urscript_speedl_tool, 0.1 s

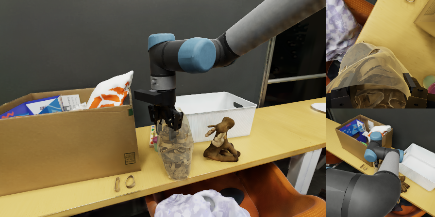R -3 262 480, 0 100 0, -71 0 70, 50. Camera 420, -1 34 94, 100 4 0

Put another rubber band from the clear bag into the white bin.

speedl(in_tool([0.002, -0.008, 0.000, 0.00, 0.00, 0.00]), a=5)
rq_move(224)
